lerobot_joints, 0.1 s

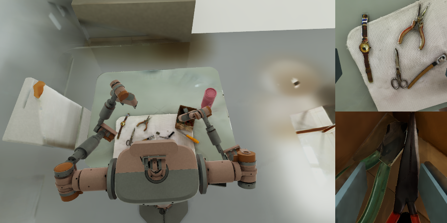R joints 123 -79 -114 -94 20 90 8, 511 -205 49, 47 16 -87, 32 -95 0, 37. L joints -137 -100 128 -105 -27 136 -35, 489 180 282, 16 -6 -98, -37 -93 0, 78. Camera -151 -30 1334, 48 -3 -88, -6 -100 0
{"right_j1.pos": 123.3, "right_j2.pos": -79.3, "right_j3.pos": -114.0, "right_j4.pos": -93.6, "right_j5.pos": 20.3, "right_j6.pos": 90.2, "right_j7.pos": 7.8, "right_grip.pos": 48, "left_j1.pos": -137.0, "left_j2.pos": -99.8, "left_j3.pos": 127.9, "left_j4.pos": -105.0, "left_j5.pos": -26.5, "left_j6.pos": 135.7, "left_j7.pos": -35.4, "left_grip.pos": 100}

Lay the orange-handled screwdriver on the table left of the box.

{"right_j1.pos": 123.3, "right_j2.pos": -79.3, "right_j3.pos": -114.0, "right_j4.pos": -93.6, "right_j5.pos": 20.3, "right_j6.pos": 90.2, "right_j7.pos": 7.8, "right_grip.pos": 48, "left_j1.pos": -137.0, "left_j2.pos": -99.8, "left_j3.pos": 127.9, "left_j4.pos": -105.0, "left_j5.pos": -26.5, "left_j6.pos": 135.7, "left_j7.pos": -35.4, "left_grip.pos": 100}
